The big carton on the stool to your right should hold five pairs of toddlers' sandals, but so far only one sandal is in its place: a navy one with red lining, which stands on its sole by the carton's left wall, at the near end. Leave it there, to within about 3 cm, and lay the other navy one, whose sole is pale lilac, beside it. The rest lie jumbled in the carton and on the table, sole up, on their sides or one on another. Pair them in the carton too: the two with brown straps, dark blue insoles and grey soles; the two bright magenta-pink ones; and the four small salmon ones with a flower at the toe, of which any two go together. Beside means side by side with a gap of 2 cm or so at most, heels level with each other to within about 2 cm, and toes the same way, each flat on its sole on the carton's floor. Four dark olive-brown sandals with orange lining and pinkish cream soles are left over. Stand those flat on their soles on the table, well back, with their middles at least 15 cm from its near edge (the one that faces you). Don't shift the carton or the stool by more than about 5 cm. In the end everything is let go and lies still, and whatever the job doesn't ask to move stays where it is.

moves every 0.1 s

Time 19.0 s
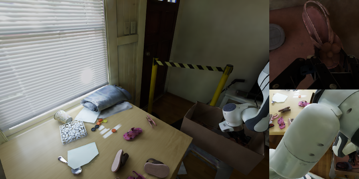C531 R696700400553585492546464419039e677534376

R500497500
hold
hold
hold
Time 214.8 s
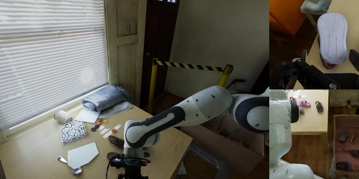C531 R504681305502561421411537526079e601574338

R488506495498503502500
R489504496498502502500
R490504496498502501500
R490503496497502501500
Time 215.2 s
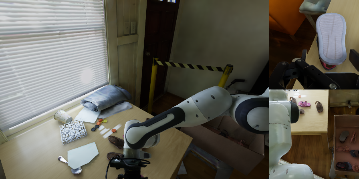C531 R503681305502561421411536526079e601574338

R490503497498502501500
R492502499498501501460
R494500501499501501460
R496497502500500500460
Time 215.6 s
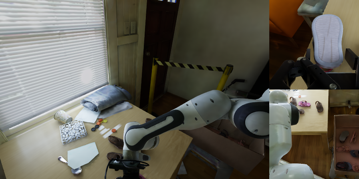C531 R501683304499560420411536527062e600578337

R499496502500500500460
R501496501500499499460
R503497500500499499460
R503498500500500499460
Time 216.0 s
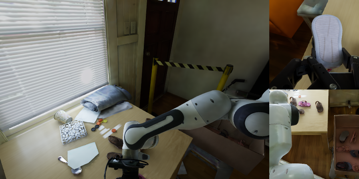C531 R500682304499559420410535527049e600578336

R503499500500500499460
R503499500500500499460
R503499500
R502500500
R502500500
R502500500
R502500500
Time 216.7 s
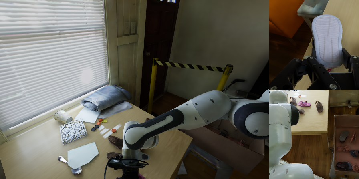C531 R500682304499559419411536527048e600578336

R502500500
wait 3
R501499501
R501499502
R501499502
R500498501
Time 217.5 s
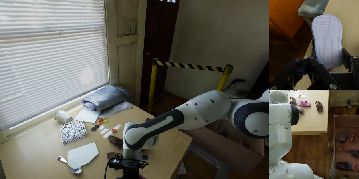C531 R501682304500559419411536527048e600578337

hold
hold
hold
hold
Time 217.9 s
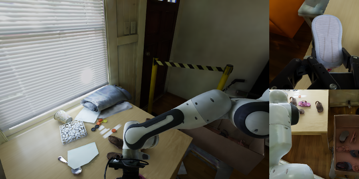C531 R501682304500559419411536527048e601577337

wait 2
R500491504
R499481508
R505469516
R511459523
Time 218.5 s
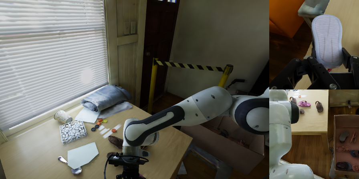C531 R501677307499560420411536527048e601573338

R519457527502500498490
R526459529504499497490
R531463528511498494490
R534467526517497491490
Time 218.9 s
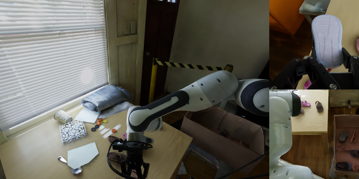C531 R506666317500564423412537530048e604559343

R536469527523497489490
R536468528526497488490
R538467532528497489490
R540466535528497489490
